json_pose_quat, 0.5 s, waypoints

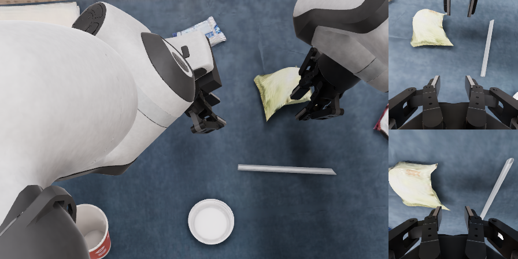R 550 -200 96, -3 35 -94, -99 -11 -1, 36. L 535 -38 101, 9 -52 -85, -98 -19 1, 40. Camera 121 7 842, 45 -1 -89, -2 -100 0
{"right": {"position": [0.550, -0.200, 0.096], "rotation": [0.122, -0.734, 0.655, 0.128], "gripper": 0.036}, "left": {"position": [0.535, -0.038, 0.101], "rotation": [0.179, 0.741, -0.613, 0.209], "gripper": 0.040}}

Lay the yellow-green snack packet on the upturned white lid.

{"right": {"position": [0.614, -0.246, 0.097], "rotation": [0.060, -0.750, 0.655, 0.071]}, "left": {"position": [0.573, -0.103, 0.085], "rotation": [0.135, 0.760, -0.614, 0.162]}}
